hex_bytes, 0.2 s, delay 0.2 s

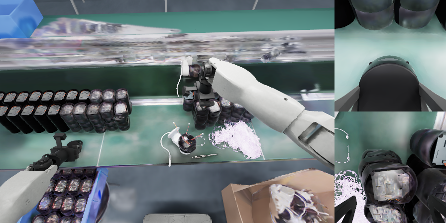R 166 663 488, 0 100 1, -9 -1 100, 89. L -492 810 304, -2 73 69, 100 0 2, 61. Base. Head 0 58. Camera 834, -1 84 54, 100 1 0

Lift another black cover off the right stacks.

80A8258617F27FB8200028088047FD7F17FA802285800800800800800
